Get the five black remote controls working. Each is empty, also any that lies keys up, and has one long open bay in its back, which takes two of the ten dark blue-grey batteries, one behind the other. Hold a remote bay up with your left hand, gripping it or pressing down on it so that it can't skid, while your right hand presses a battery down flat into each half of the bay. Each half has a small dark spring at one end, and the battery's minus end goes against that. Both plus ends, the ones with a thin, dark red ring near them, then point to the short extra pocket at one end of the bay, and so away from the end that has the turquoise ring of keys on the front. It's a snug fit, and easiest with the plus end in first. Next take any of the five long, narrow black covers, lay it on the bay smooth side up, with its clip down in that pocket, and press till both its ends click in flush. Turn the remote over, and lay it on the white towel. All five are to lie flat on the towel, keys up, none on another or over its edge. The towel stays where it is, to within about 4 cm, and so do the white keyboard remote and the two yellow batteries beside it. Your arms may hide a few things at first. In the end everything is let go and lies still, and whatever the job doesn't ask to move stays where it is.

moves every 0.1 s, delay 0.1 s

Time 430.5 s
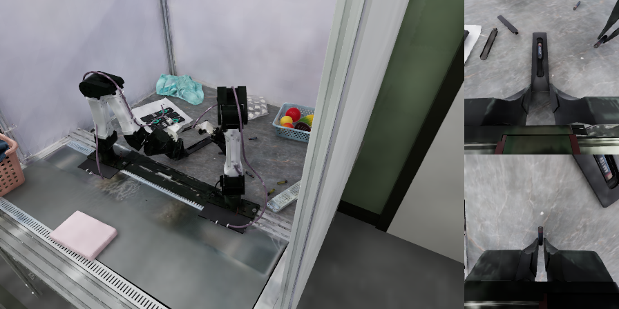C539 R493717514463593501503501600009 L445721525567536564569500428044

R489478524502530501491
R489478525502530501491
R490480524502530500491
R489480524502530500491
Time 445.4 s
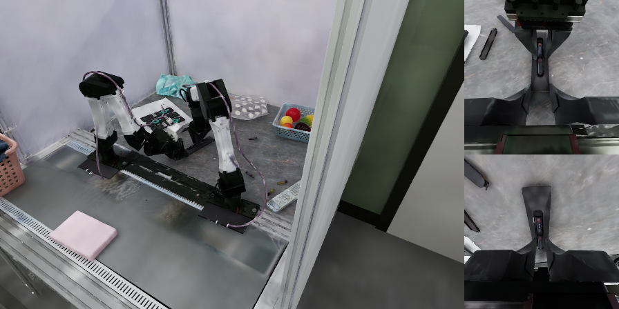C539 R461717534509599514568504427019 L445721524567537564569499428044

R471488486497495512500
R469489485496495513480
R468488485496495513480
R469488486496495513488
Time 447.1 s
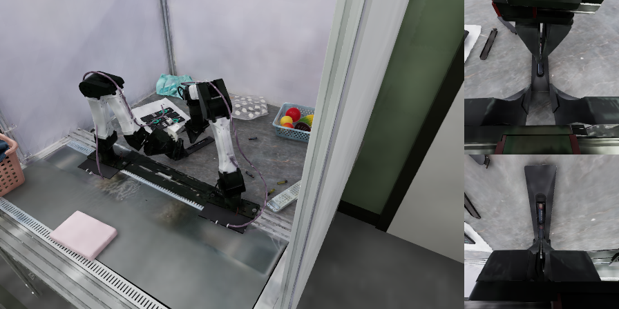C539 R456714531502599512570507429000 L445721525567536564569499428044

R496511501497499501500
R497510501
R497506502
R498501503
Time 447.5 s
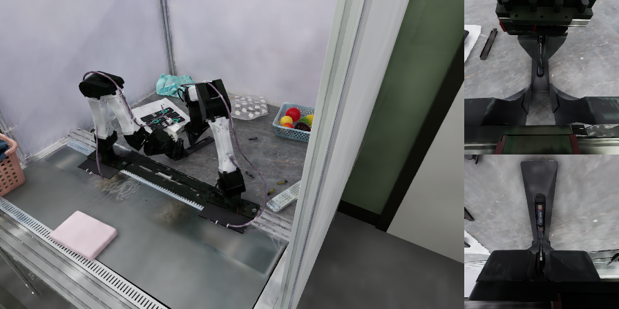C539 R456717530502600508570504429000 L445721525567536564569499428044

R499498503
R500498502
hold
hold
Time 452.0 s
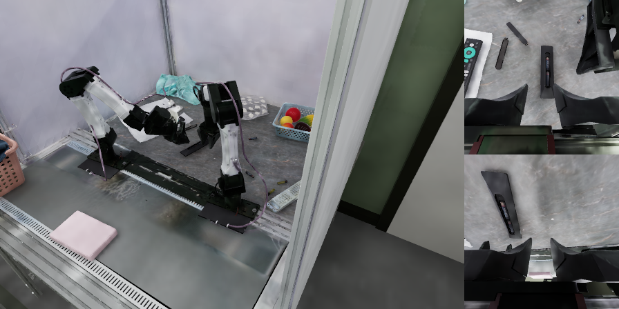C539 R474708517503599512576505435040 L444709533565547560571491430062

R547491470502493494518 L497493514487508516500
R546494470502493494500 L497493514487508515500
R546495470502493494500 L497495513487509515500
R545496468502492494500 L496500514487509516500
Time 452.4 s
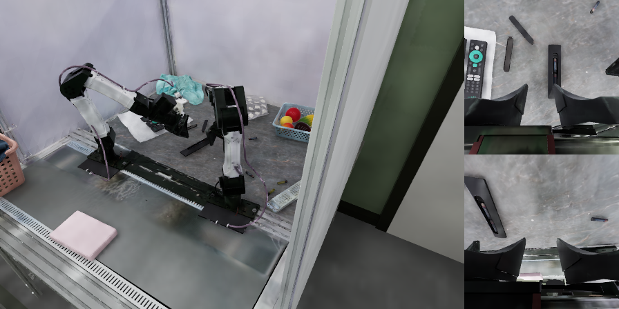C539 R487706510505599514579505439069 L443707540558563552571493430062

R533496478502494495500 L495505517486509519476
R519497486501495496500 L494505521484509521476
R509499493500496497500 L495506524483509522482
R505501494500497498500 L493508524482509522500
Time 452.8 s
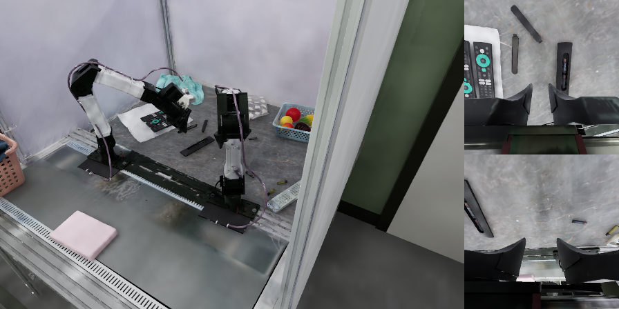C539 R497704504507598516582503442069 L442707550545580540569497428039

R505501494 L491512522481510523500
R504501494 L488514521480510523500
R503500495 L488514519481509521500
R503498498 L488512515483508519500
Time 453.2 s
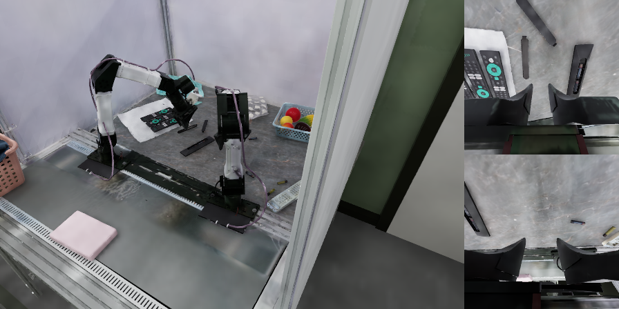C539 R498705502507599515583502445069 L441710561527593525567501425038

R502498500 L488508510485507516500
L491503502489506511500
L492501502490505509500
L493500502491504507500
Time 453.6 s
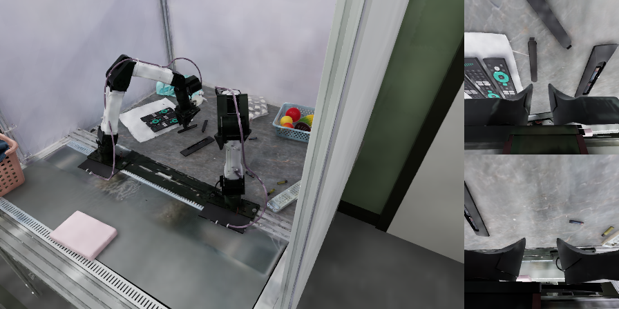C539 R498704502508598516583502445069 L439714566513598513563502422038

L496500505491503507500
L496502506492502506500
L495502504492502506500
L495501503492502506500
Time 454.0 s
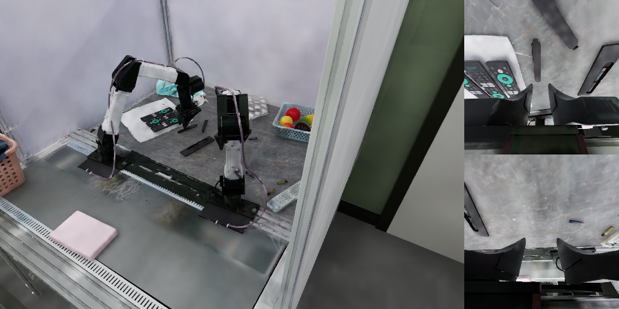C539 R498704502508598516583502445069 L438715569507599508561502421038

L496500503493502506500
L496500501494502504500
L496499498495501503500
L496498497496501502500
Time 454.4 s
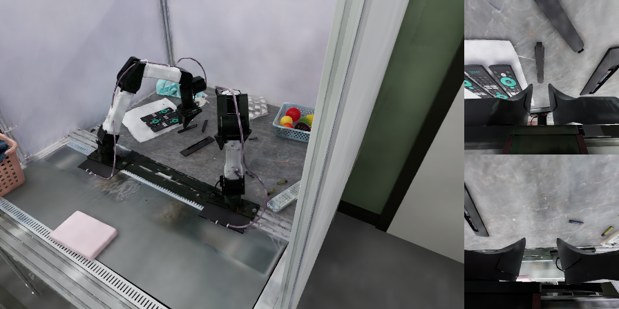C539 R498704502509598516583502445069 L438716571503600505560502420038

L498497498496500501500
L499497498497500500500
L499498499497500500500
L499498499
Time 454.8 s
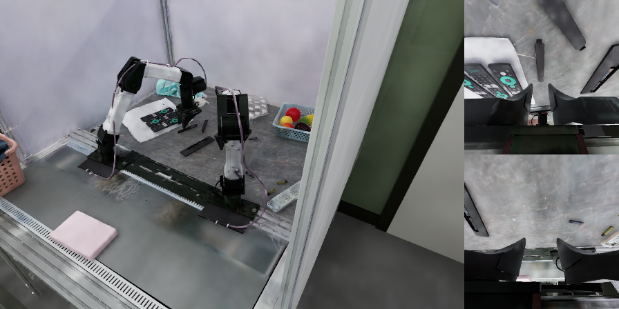C539 R498704502509598516583502445069 L437716571501600503559502420038

hold
hold
hold
hold
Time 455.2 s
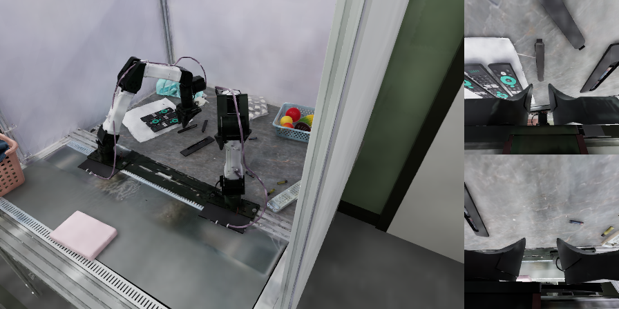C539 R498704502509598516583502445069 L437715571502600502560500420038

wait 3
L501508500
L501514500
L500519499500499500500
L499519499
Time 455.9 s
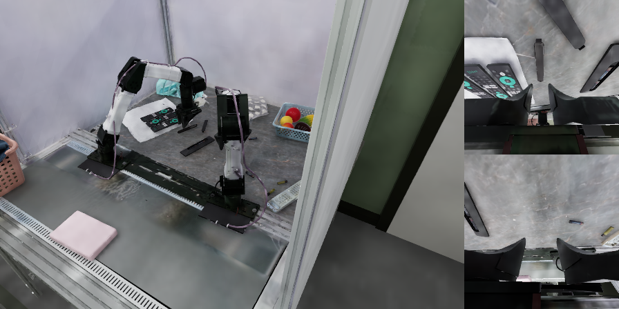C539 R498704502508598516583502445069 L437716571501600501559500420038

L497520498
L498518498
L498518498
L497516498
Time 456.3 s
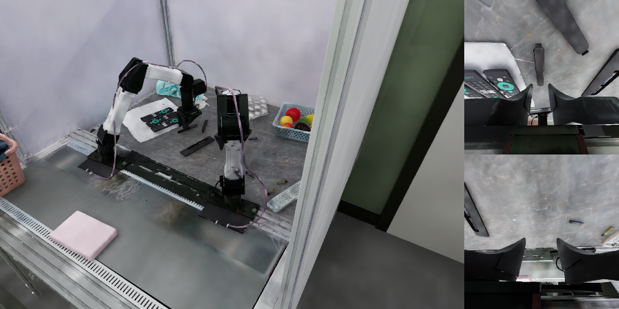C539 R498704502509598516583502445069 L438720571502600501559500420038

L497516497
L497516497
L497515497
L497513497
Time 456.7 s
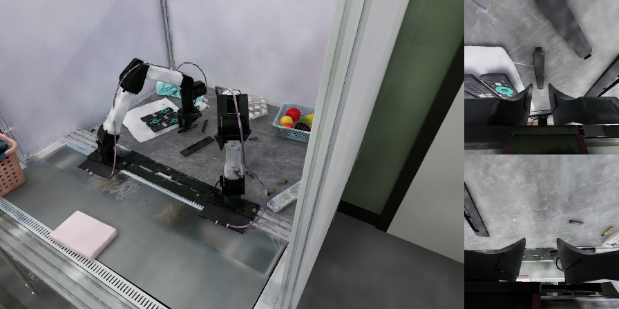C539 R498704502508598516583502445069 L438722571502600501559500420038

L496510497
L496508497
L496508496
L496508496
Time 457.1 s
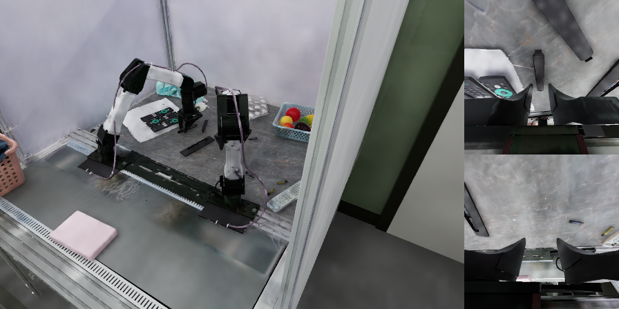C539 R498704502508598516583502445069 L438723571502600501559500420038

L496506497
L498503498
L498503499
L498503499
L498503499
L498503499
L498503499
L498503499
L498503499
L498503499
L498503499
L498503499500499501462
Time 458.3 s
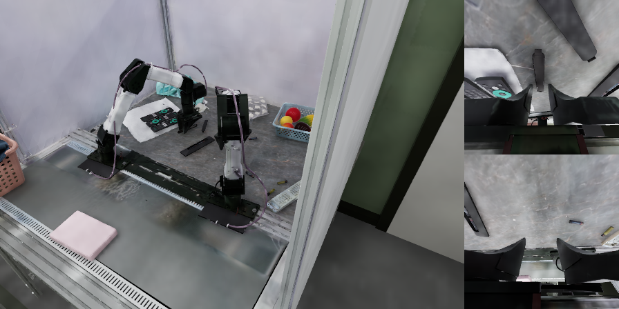C539 R498704502509598516583502445069 L437724571502600500560499420038

L498503499500499501462
L498503499501499501476
L498503499501499501484
L498503499501499501484
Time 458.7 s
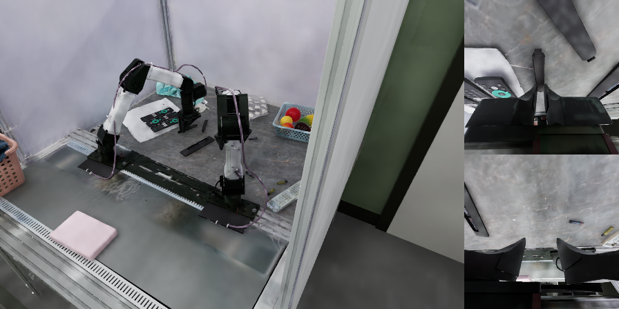C539 R498704502509598516583502445069 L438724570502600500560499420016

L498503500501499501484
R494497504503498505500 L501488501503499497490
R487494507505496511500 L504473502506499493490
R487493507506496511500 L505471502507499493490
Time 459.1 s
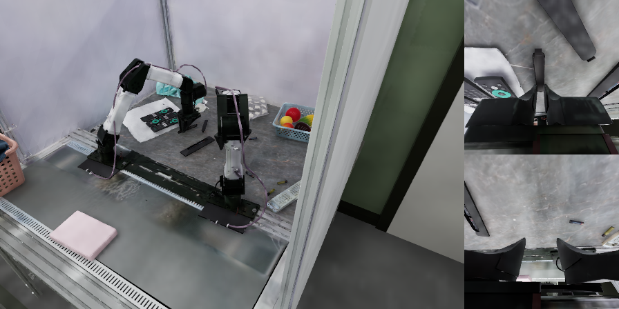C539 R498704502507598517583504444069 L437724570502600501560499420016

R482490510508494514500 L506466496502498488490
R479488511510492517500 L509461493498497482490
R476485513513491520500 L509461485493496477490
R474483514514490522500 L510460481490496475490
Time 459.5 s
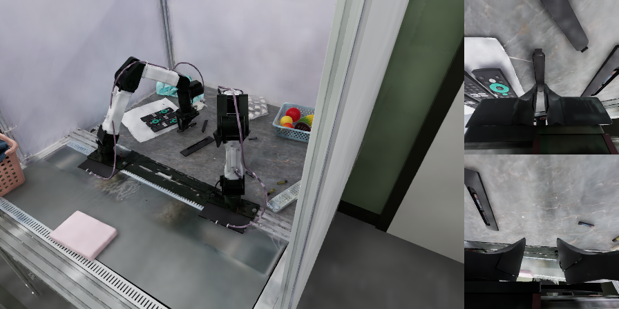C539 R495704504497598520583514446069 L437721569507600500561496421016

R472482515515489522500 L512462478489496473490
R470481516515488523500 L515463475488496473490
R470481516516488523500 L515464473487497472490
R470480516516488524500 L516463474487497471490
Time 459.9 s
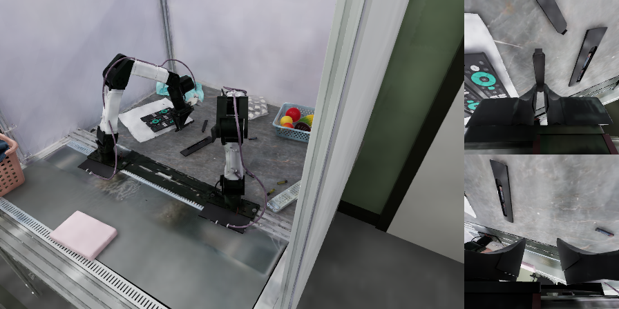C539 R489701508474592529581537454069 L436715561528595488562473427016

R470479516517488524500 L516462475487497471490
R470477517517488524500 L517461475487496470490
R469477517517488524480 L517460475487497470490
R469476517517488524480 L517460475487497470490
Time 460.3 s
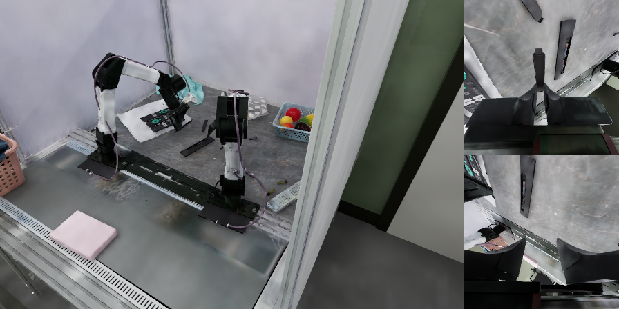C539 R482698512454581536574557465067 L437711552548585477558450436016

R470478516517488524485 L517459476487497470490
R470479516516488524500 L517459476487497469490
R471478515516489525500 L516458476487497469490
R471476516516489525500 L515457476487498469490
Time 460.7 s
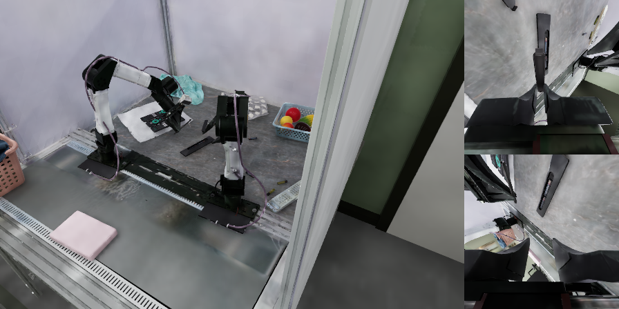C539 R475695516437566541563574478050 L438707544565569469549430448016

R471475516517489526500 L515455477487498468490
R471473516517489526500 L515454478487498468490
R471473514517488526500 L514454478488498468490
R471471513517488526500 L514452479488498468490
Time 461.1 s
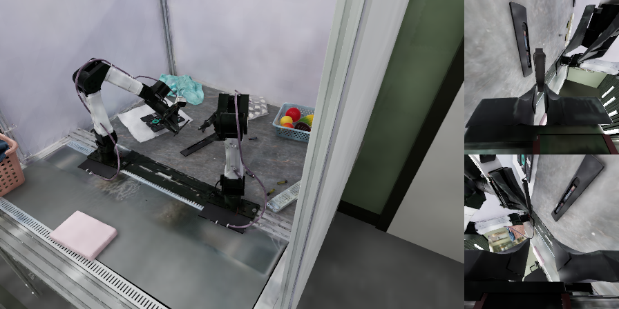C539 R470694520424549543549586488050 L439703536578551465537416461016

R476473509515489520500 L513456487493500474490
R477473507514489518500 L512456489495500475490
R479473506514490517500 L512457489497501476490
R479476505513490516500 L509461485496501477490
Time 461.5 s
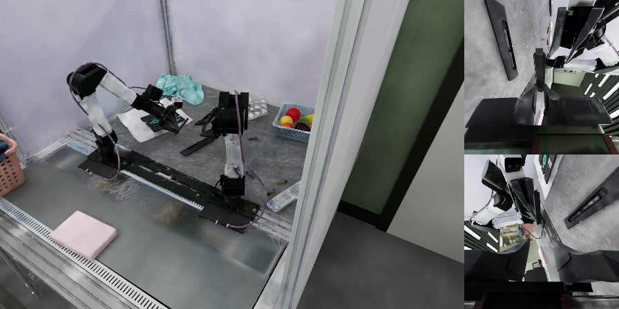C539 R464690524414528543531595500050 L441698530589529465522405476016

R483481501511491512500 L507464488499503480490
R485480500511492511500 L508464491501503481490
R487479499511492509500 L507468493501502483490
R487482498510492509500 L505475490500502485490
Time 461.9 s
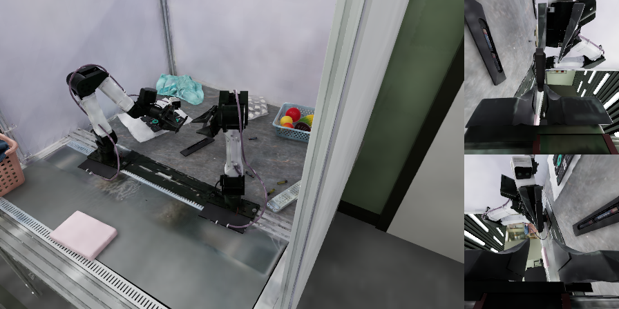C539 R461688526410516541520598506050 L442693527593515466509402482016

R487484498509492509500 L504478489499502487490
R487485498509492509500 L504477490499502487490
R487485497509493508500 L505476491500501486490
R489485496508493506500 L504479494501500488490
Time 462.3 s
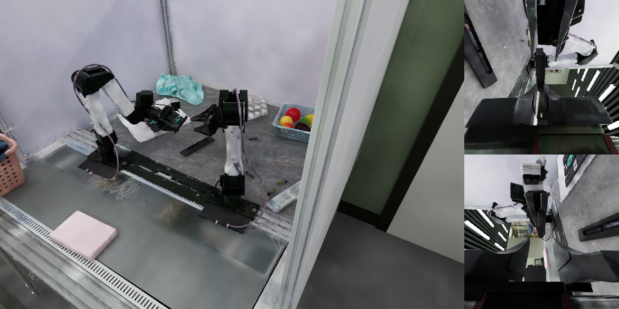C539 R458687528408507539512599510050 L442691524593506465502401488016

R491486494507494504500 L504482497503500490490
R493488494506495502500 L505482500504499492490
R494491494505496501500 L505485501505500493490
R494493494504496501500 L505488501504500495490
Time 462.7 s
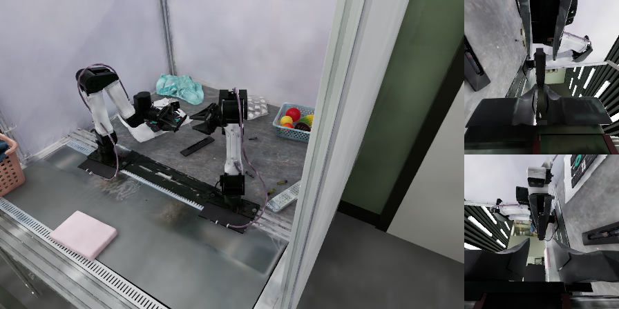C539 R457685528407503538508599514050 L442689522593501464497401490016

R494494494504496501500 L505489500504500495490
R495495495504496500500 L504490501504500496490
R497497496502498500500 L504492502503500496490
R499499498 L503493503503499497490
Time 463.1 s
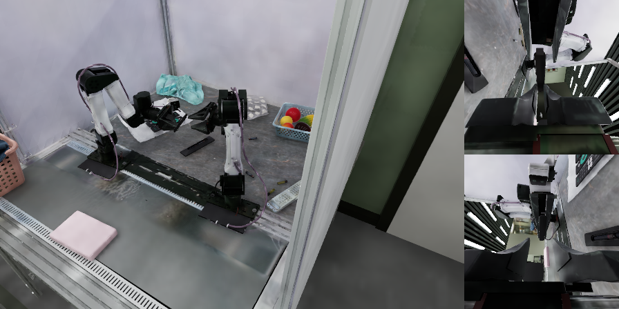C539 R456683527406501535507598517050 L442688522593499464495401488016

L503493503502499497490
L503496502
L502497501
hold
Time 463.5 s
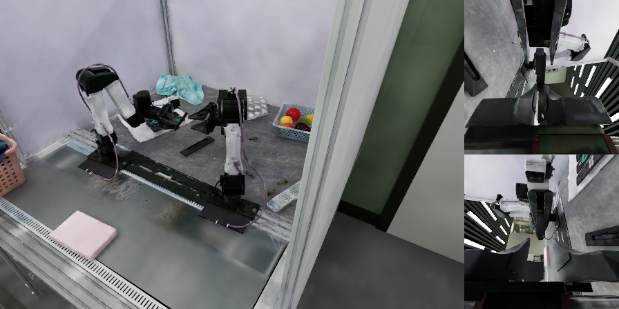C539 R456683527406501534507598517050 L443686522593497464492401486016

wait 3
R493498501
R486498502501500499500
R487498503
R487498506
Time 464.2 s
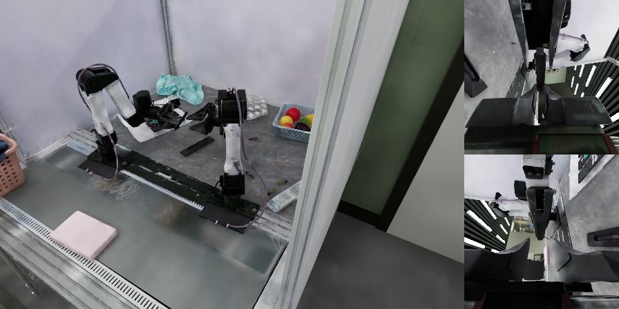C539 R453684526405501532507598517050 L444686522593497464492401486016

R490497509501503499500
R490496511502503499500
R492496510502502499500
R494495511502503500500
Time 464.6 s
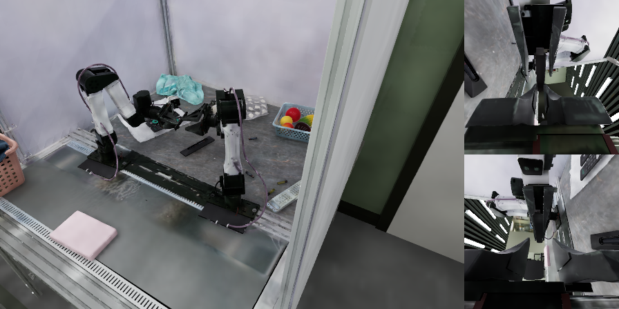C539 R449684525405502532507598516050 L444686522593497464492401486016

R494494513502503500500
R493494514502502500500
R491494514503502500500
R492495514
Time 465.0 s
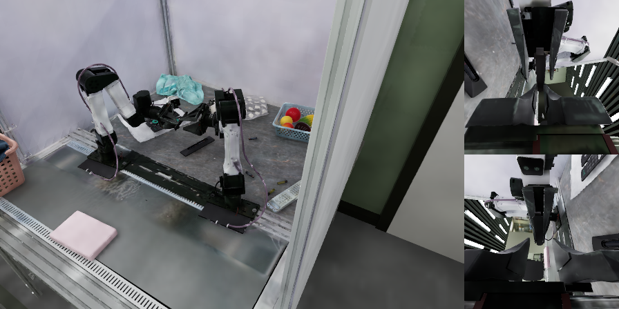C539 R447684526405502532508598517050 L444686522593497464492401486016

R495498513
R498499512
R500499512
R500499511
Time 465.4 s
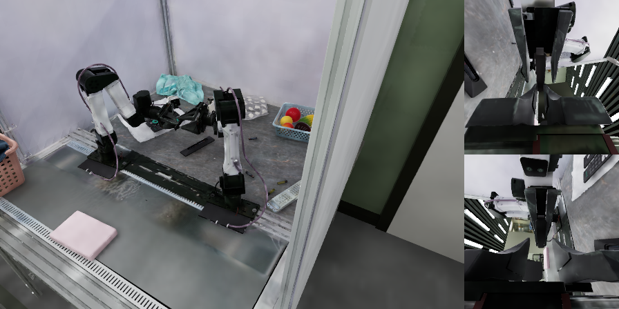C539 R446683526405502532508598518050 L444686522593497464492401486016

R500499511
R500500510
R500501506
R501501503
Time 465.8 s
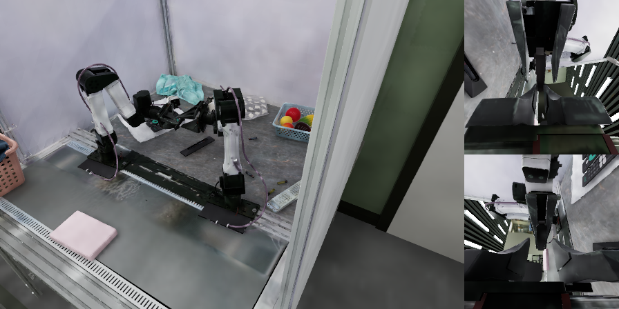C539 R446683528406501533508598519050 L444686522593497464492401486016

hold
hold
hold
R500500500499500500460
R500500500499500500460
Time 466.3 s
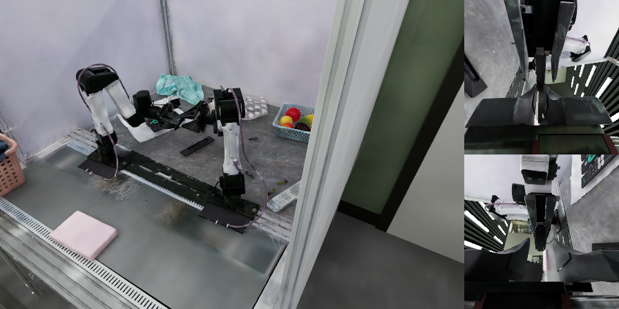C539 R445683529406501534508598518050 L444686522593497464492401486016

R500500500499500500461
R500500500500500500484
R500500500500500500484
R500500500500500500484
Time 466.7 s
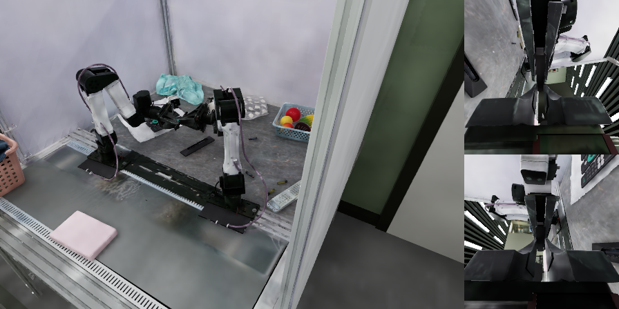C539 R445683529406502534508598518016 L444686522593497464492401486016

L499501500500500501518
L499500500500500501518
L499501500500500501517
hold
hold
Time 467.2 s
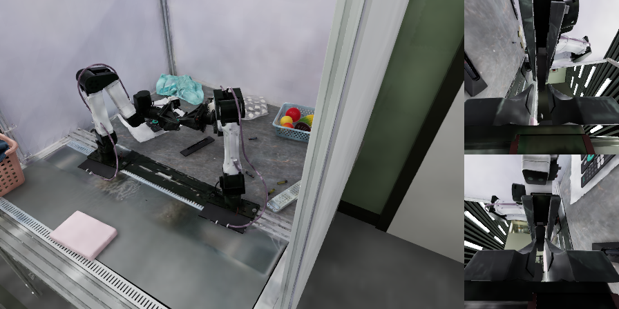C539 R445683529406502534508598518016 L443686522593498464493401487033

hold
L500498500
R515501495 L486498505
R529503491 L473499511
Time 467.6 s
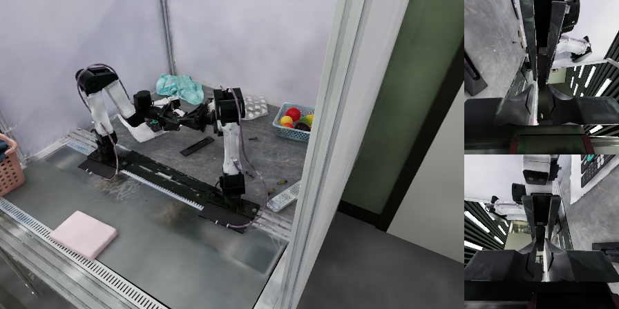C539 R446683529406502534508598518016 L443686522593498464493401487033

R529503490 L472501510
R524506488495501494490 L469505510502501502500
R512507486491501489490 L469508507503503504500
R507509486487501484490 L472509510508501507500
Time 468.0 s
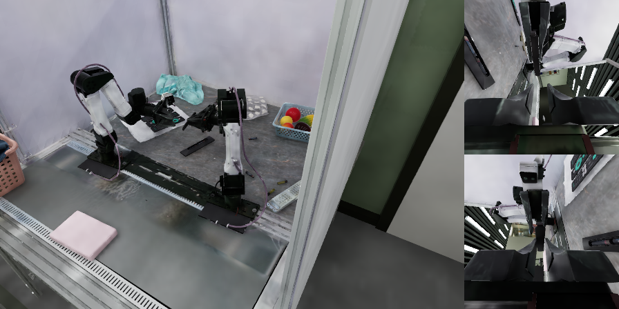C539 R454685530408505538511598514016 L437685528595498468492402484033

R508512491485503482490 L477512513511499510500
R509520495482505480490 L486516512512498514500
R510529493478507480490 L490520515512497516500
R510531491477507479490 L490526516511495519500
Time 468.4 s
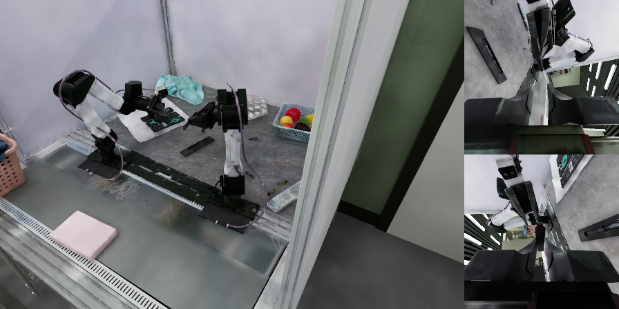C539 R456685530411523540526596504016 L432683534596507472497406467033

R510527491478507479490 L489528518512492520500
R510522491480507479490 L489527517513492519500
R508521491480506479490 L489524518515492518500
R508523490480506479490 L490520521517492517500
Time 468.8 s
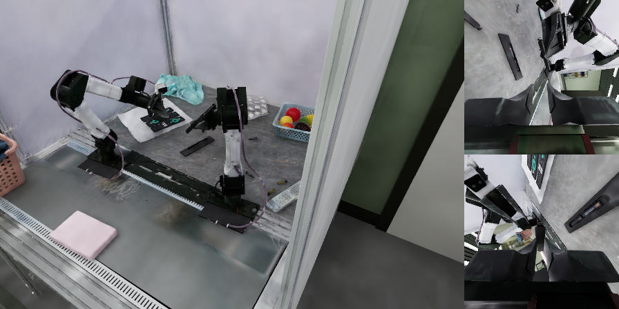C539 R459691531421547540544588483016 L430688540595525481514412454033

R508524491479507480490 L491516523518492516500
R509527491478507480490 L492514525519491515537
R510529490477508480490 L493513526519491515537
R510527491477508479490 L493512526519491515526
